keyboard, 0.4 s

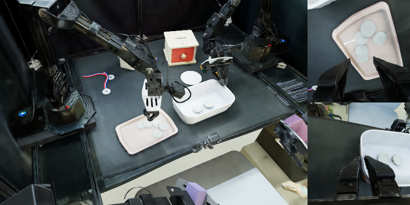R 296 608 671, 27 51 -81, -88 -20 -42, 5. L -17 613 515, 1 100 0, 7 0 -100, 47. Camera 680, 0 73 68, 100 0 0

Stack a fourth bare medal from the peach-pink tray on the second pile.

R> x4 L> d2 f11
